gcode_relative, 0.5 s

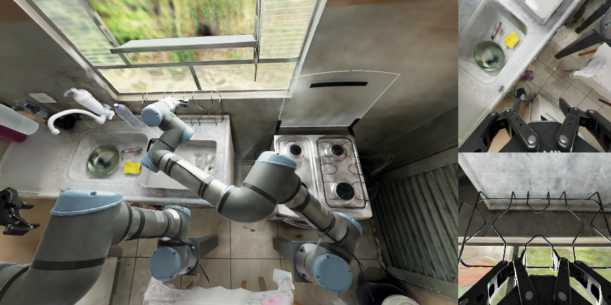R 726 335 339, 74 0 -67, 0 100 0, 61. L 149 829 383, -1 0 -100, -77 -64 0, 88. Camera 145 -1 1083, 37 9 -93, 3 -100 -8

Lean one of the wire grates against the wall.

T1 G91 G1 X11.2 Y-0.1 Z-22.0 A0.0 B0.0 C0.0 S21.7
